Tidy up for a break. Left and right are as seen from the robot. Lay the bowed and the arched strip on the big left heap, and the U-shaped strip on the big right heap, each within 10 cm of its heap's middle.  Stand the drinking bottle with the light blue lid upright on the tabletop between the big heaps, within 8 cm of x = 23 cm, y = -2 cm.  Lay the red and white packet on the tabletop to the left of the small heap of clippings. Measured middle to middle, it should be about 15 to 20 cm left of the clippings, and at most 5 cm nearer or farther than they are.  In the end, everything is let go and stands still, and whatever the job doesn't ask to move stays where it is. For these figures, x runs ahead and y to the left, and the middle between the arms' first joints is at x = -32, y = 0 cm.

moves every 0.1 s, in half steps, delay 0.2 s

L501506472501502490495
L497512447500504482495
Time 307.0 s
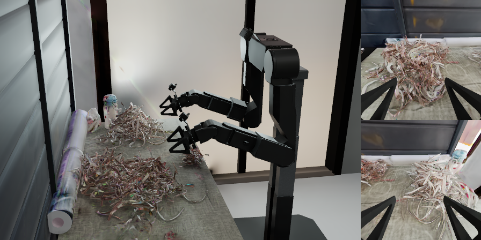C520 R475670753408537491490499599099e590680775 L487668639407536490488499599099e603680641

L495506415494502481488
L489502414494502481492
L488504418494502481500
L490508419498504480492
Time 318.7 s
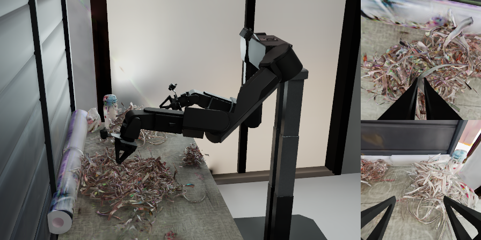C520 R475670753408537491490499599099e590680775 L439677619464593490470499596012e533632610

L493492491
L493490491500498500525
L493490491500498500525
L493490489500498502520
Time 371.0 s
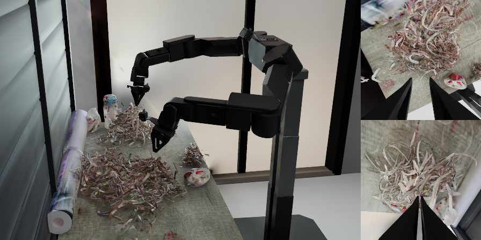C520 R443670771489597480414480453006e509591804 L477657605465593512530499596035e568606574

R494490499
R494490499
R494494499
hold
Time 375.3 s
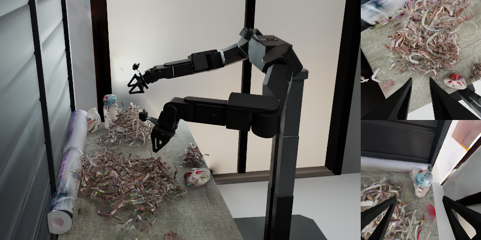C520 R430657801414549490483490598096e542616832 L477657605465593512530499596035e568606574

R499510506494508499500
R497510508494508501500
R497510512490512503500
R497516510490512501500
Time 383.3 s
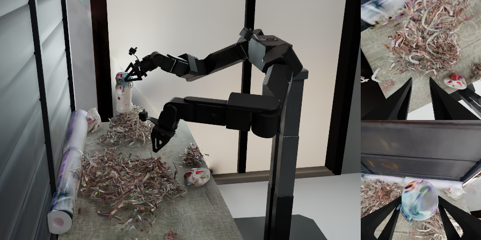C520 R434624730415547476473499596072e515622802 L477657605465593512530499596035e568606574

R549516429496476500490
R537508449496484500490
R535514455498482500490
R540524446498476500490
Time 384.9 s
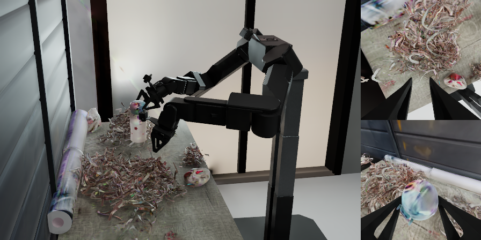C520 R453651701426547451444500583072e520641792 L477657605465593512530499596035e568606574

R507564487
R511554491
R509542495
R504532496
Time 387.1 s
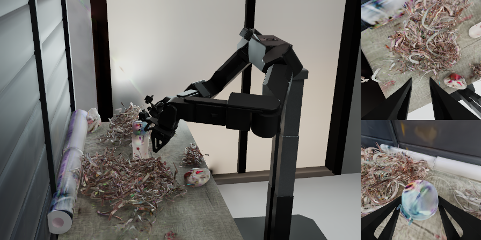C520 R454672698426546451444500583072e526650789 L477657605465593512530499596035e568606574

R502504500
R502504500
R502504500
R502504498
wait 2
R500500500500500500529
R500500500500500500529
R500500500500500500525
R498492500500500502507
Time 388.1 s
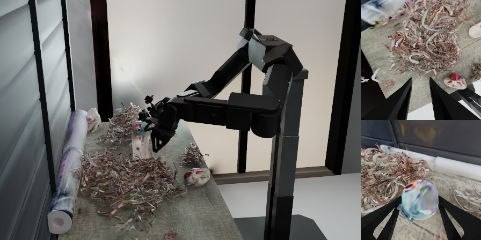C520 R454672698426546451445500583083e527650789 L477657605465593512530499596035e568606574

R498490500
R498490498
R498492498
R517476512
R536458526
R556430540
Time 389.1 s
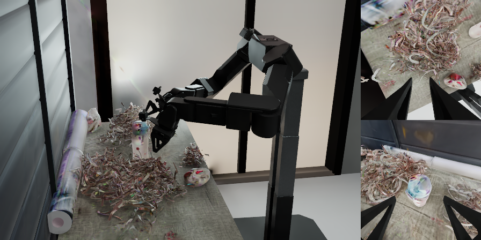C520 R465662706427548452445500583099e530648798 L477657605465593512530499596035e568606574

R544446545
R526472523
R511488509e513504509
R504498504e510508501
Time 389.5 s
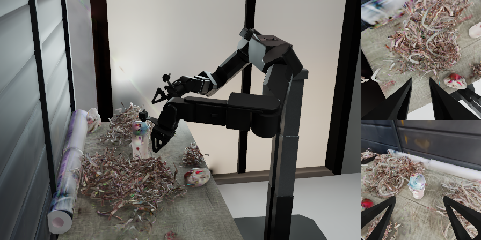C520 R474651715426546451444499583099e534644808 L477657605465593512530499596035e568606574

R501502506
hold
hold
hold
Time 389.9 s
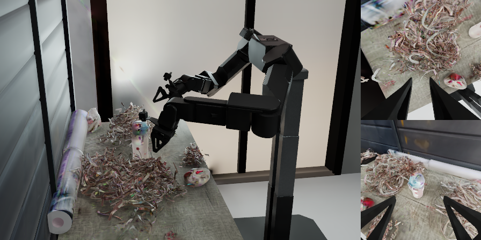C520 R475650717426547451444500583099e536645809 L477657605465593512530499596035e568606574

hold
hold
hold
hold
hold
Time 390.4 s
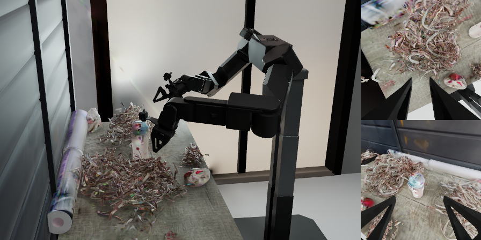C520 R475650717426547451445500583099e536645810 L477657605465593512530499596035e568606574

hold
hold
hold
hold
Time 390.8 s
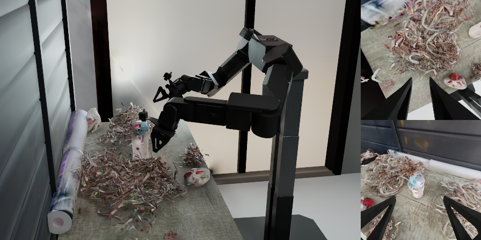C520 R475650717426547451444500583099e536645810 L477657605465593512530499596035e568606574

hold
hold
hold
hold
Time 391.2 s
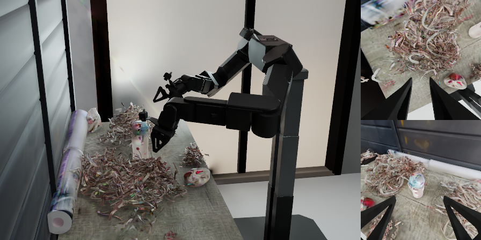C520 R475650717426547451444500583099e536645810 L477657605465593512530499596035e568606574

done
